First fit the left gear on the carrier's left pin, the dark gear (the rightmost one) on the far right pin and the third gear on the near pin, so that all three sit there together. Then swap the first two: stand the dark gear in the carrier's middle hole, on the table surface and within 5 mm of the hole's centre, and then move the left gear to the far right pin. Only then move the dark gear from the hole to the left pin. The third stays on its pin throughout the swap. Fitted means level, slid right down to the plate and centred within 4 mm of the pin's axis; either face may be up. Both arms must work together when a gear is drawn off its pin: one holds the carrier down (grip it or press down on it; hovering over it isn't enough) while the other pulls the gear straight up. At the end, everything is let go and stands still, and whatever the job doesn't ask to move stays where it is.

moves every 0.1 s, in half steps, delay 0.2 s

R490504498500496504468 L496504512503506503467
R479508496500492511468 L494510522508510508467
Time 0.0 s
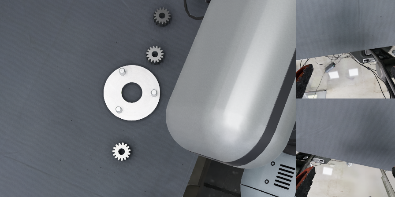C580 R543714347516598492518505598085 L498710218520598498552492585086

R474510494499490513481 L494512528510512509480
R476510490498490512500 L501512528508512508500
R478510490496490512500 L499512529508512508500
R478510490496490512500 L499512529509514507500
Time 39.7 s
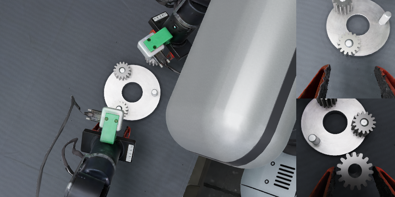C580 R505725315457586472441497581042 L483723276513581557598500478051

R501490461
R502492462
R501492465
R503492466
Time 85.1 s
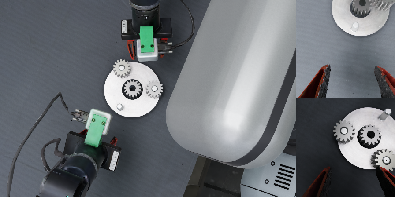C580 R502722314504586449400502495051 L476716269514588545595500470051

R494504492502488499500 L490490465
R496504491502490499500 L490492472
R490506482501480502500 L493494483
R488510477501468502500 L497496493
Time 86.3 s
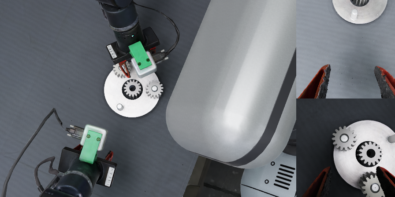C580 R498725306523588457411500453051 L475715262514588545595500470051

R493504483503484501500
R493504483502484499500
R493504483500484500500
R494504485500486500500
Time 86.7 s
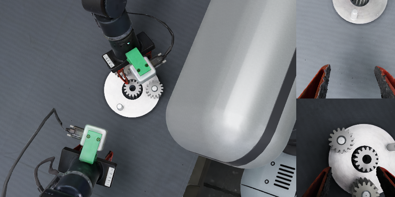C580 R497726304527588461417500444051 L475715262514588545595500470051

R495504487500488500500
R495504489503488501500
R496502491503490501500
R496502491500492500500
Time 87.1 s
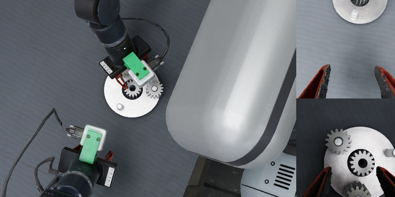C580 R496727302530588463422500438051 L475715262514588545595500470051

R495504493500492500500
R497504493502492499500
R496502491502492499500
R498502490500492500500
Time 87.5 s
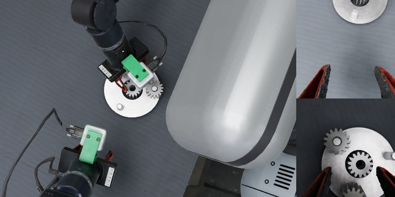C580 R495727302531588465424500435051 L475715262514588545595500470051

R497502493501492502500
R497502493501494502500
R497502493500494500500
R496504495502492499500
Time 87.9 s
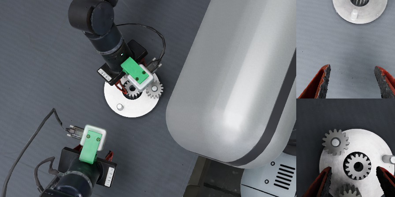C580 R495727300532588466427500432051 L475715262514588545595500470051

R495504493502492499500
R496502491500492500500
R498502490500492500500
R500502494
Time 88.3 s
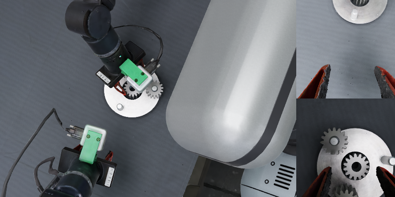C580 R494728300533589468431500428051 L475715262514588545595500470051

R500502496
hold
hold
hold
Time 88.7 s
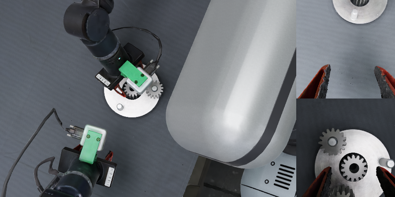C580 R494728299534589468432500427051 L475715262514588545595500470051

hold
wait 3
R497512499
R496524495
R498528494
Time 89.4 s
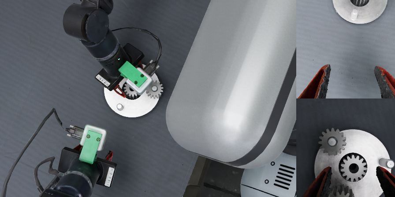C580 R493729299534589469432500427051 L475715262514588545595500470051

R504528494
R503528497
R501528497
R501528497
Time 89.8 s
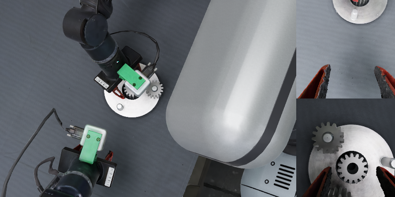C580 R493733299534589469432500426051 L475715262514588545595500470051

R501516497500500500479
R503508497500500500479
R501502497500500500488
R501502497500500500489
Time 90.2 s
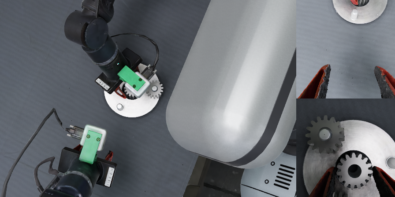C580 R493736299534589469432501426042 L475715262514588545595500470051

R501502497500500500489
hold
R499494498
R497486499
R497472499
R498462501
R494448502
R495444504
R493450505
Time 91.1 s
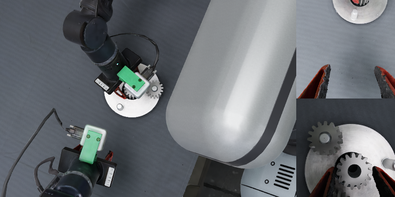C580 R493731298535588469432501427042 L475715262514588545595500470051

R493458505
R492468501
R490474498
R487482490
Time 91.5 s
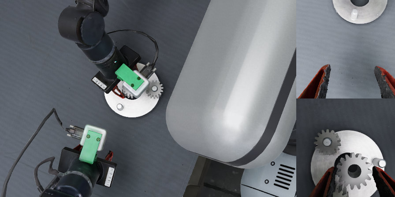C580 R492725297534589469432500427042 L475715262514588545595500470051

R484488487
R486488482
R487490484
R488490486
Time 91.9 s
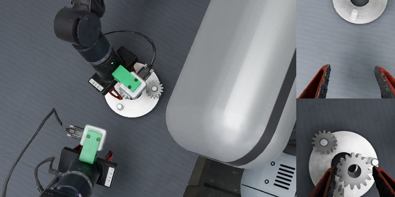C580 R491724295534589469432500426042 L475715262514588545595500470051

R488490488
R488492488
R491492489
R492494490
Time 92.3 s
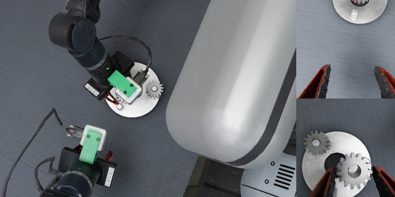C580 R489724293534589469432500427042 L475715262514588545595500470051

R492494492
R492494492
R492494492
R495494493
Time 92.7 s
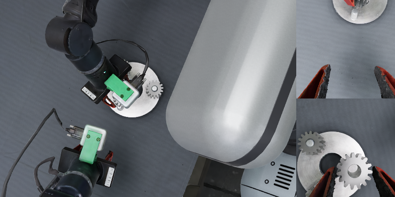C580 R487724291534589469432501427042 L475715262514588545595500470051

R496492495
R497494497
R497496497
R497498497
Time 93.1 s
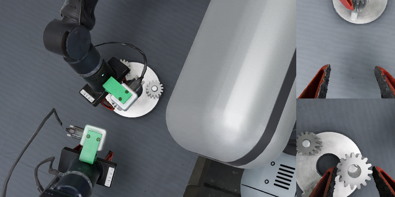C580 R487724290534589469432501427042 L475715262514588545595500470051

R498500496
R498500496
R498500496
R497502499
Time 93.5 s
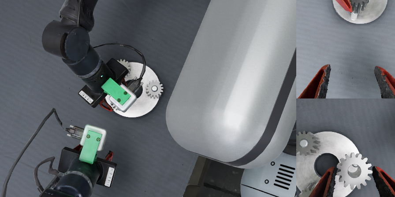C580 R486725289534589469432501427042 L475715262514588545595500470051

R499502498
R499502498
R498500496
hold
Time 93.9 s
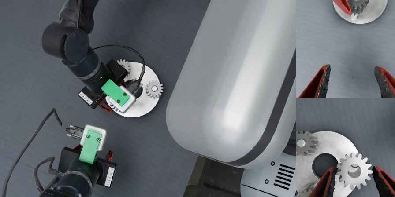C580 R486726289534589469432501427042 L475715262514588545595500470051

hold
hold
hold
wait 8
R500504500
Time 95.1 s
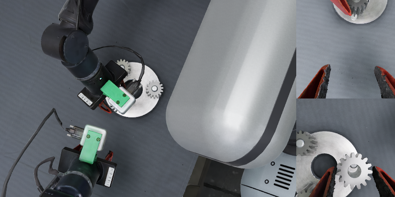C580 R486725289534589469432500426042 L475715262514588545595500470051

R499508498
R499508498
R501510497
R501510497
R501512497
R501512497
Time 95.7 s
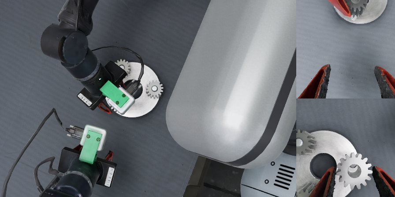C580 R485726289534589469432500426042 L475715262514588545595500470051

R502510499
R502510499
R502510499
R502512499
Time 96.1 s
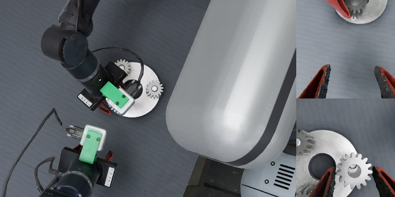C580 R485727289534589469432500426042 L475715262514588545595500470051

R502512499
R503512497
R501512497
R502512499
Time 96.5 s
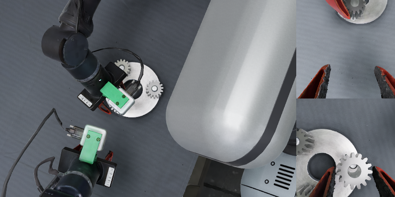C580 R485728289534589469432501426042 L475715262514588545595500470051

R502514499
R503514501
R503512501
R503512501
R502514499
R503514501
R503512501
R502512499
R502512499
R504500500
R508490499
R506494498
R503496497
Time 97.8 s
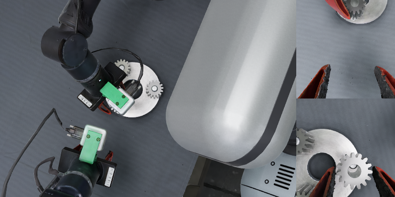C580 R485728288534589470432501426042 L475715262514588545595500470051

R500498496
hold
R500500500
R499502498
R501504497
R503506497
R503508497
R503510497
R503512497
R503512497
R504510498
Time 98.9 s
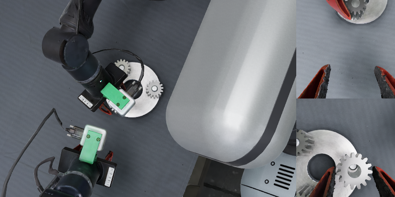C580 R486729288534589470433501426042 L475715262514588545595500470051

hold
R502494499
R500496500
R500496500
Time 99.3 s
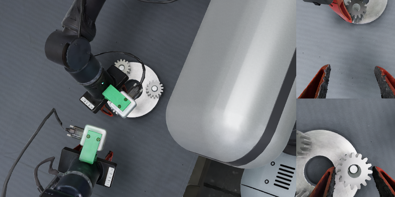C580 R486731288534589470432501426042 L475715262514588545595500470051

hold
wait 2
R498508501
R498516501
R499522498
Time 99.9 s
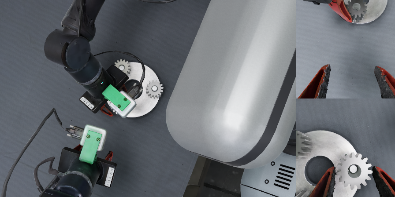C580 R486731288535589469432501426042 L475715262514588545595500470051

R501526497
R501520497
R501516497
R501510497501500502514
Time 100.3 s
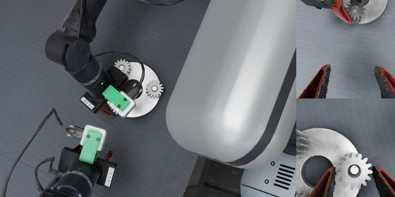C580 R486734288535589469432501427042 L475715262514588545595500470051

R501506497501500502511
R501504497500500500507
R499506498
R499504498
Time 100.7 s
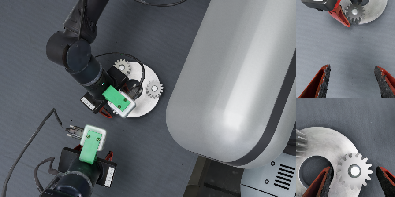C580 R486734288535589469432501427052 L475715262514588545595500470051

R501504497
R501492497
R501478497
R498472501
R497470503
R500464511501500502518
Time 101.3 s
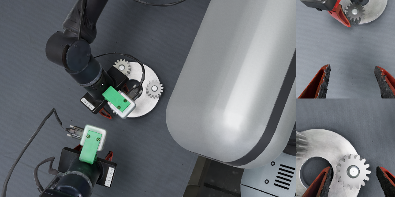C580 R486732287535588469432501427052 L475715262514588545595500470051

R504458516501500502518
R512454545501500502510
R519452572
R514464570
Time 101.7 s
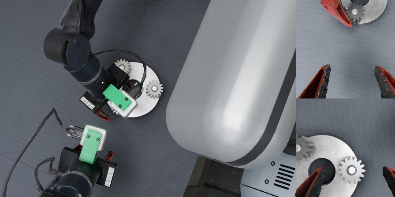C580 R488724288535588469433500426069 L475715262514588545595500470051

R506478556
R507484538
R511484532
R510484535
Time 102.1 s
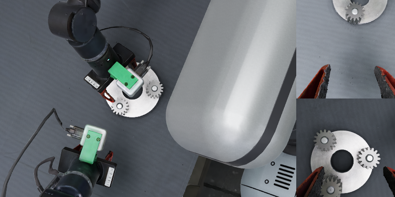C580 R490719298534589469433500426069 L475715262514588545595500470051

R508484536
R508484536
R506488526
R506488526
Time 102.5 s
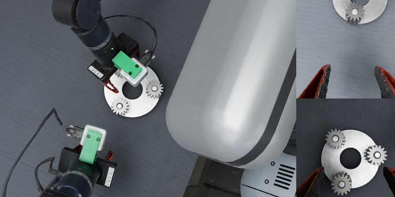C580 R492716303534589469432500427069 L475715262514588545595500470051

R510486528
R509484533
R510484535
R510484535
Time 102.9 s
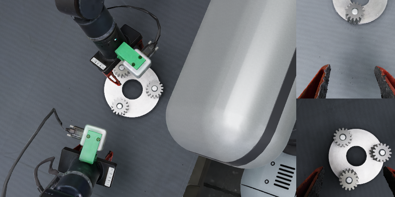C580 R494713307534589469432500427069 L475715262514588545595500470051

R510484535
R509484533
R506488526
R507488523
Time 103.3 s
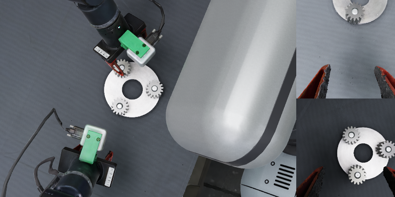C580 R496710311534589469432500427069 L475715262514588545595500470051

R507488523
R507488523
R507490523
R507490521
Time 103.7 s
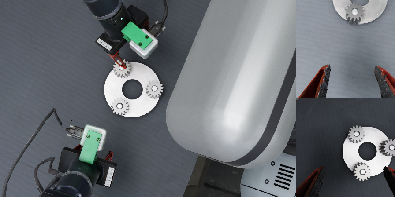C580 R497709314534589469432500427069 L475715262514588545595500470051

R506492519
R505492517
R506492515
R506494515
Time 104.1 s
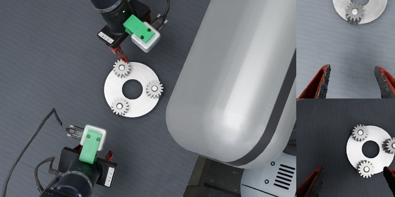C580 R498707316534589469432500427069 L475715262514588545595500470051

R504494514
R504494514
R505494513
R505496511
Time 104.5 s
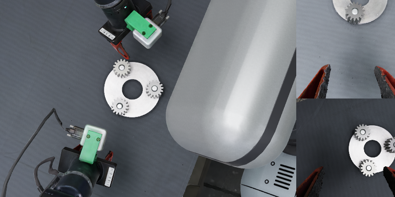C580 R498706318534589469432500427069 L475715262514588545595500470051

R505496511
R505496511
R505496511
R505496511
